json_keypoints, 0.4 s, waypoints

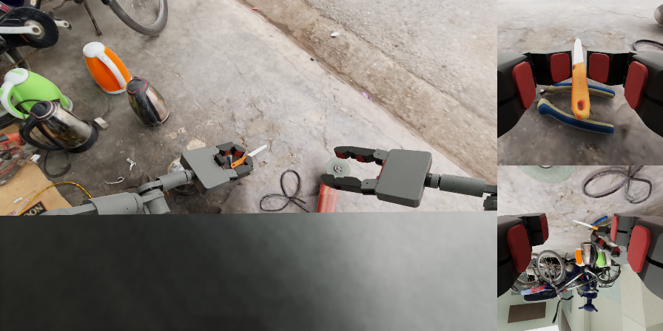R 499 -320 180, 42 71 -57, -86 51 0, 106. L 602 -1 58, 50 -70 -51, -83 -56 -4, 2. Base. Camera 139 1 989, 41 -1 -91, -1 -100 0
{"right": {"points": [448.6, -405.2, 248.7, 552.8, -352.7, 179.7, 444.5, -288.3, 180.3]}, "left": {"points": [542.6, 83.4, 119.5, 593.0, -7.1, 58.0, 611.6, 5.4, 58.9]}, "base": [0.0, 0.0, 0.000]}

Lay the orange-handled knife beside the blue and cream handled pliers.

{"right": {"points": [448.6, -405.1, 248.7, 552.8, -352.6, 179.7, 444.5, -288.1, 180.4]}, "left": {"points": [542.5, 84.3, 112.8, 593.9, -5.4, 51.0, 610.4, 5.8, 51.8]}, "base": [-0.1, 0.0, 0.001]}
